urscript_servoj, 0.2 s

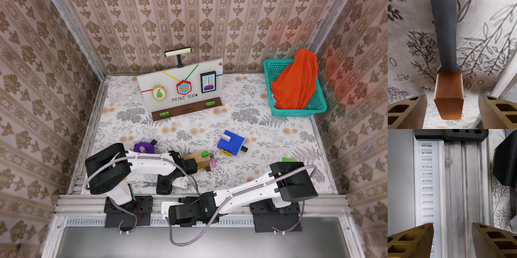R joints 99 97 59 -28 13 7, -34 78 73, 14 45 -88, 99 -2 15, 37. L joints -69 92 43 -59 -9 23, 88 168 16, 1 35 -94, -100 1 -1, 50. Camera -165 4 949, 49 2 -87, 0 -100 -3
servoj([1.7333, 1.6871, 1.0383, -0.4830, 0.2259, 0.1266]) # right
rq_move(153) # right
servoj([-1.2031, 1.6069, 0.7533, -1.0338, -0.1572, 0.4093]) # left
rq_move(119) # left

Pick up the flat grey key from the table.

rq_move(150) # right
servoj([-1.2018, 1.6069, 0.7533, -1.0338, -0.1572, 0.4099]) # left
rq_move(230) # left
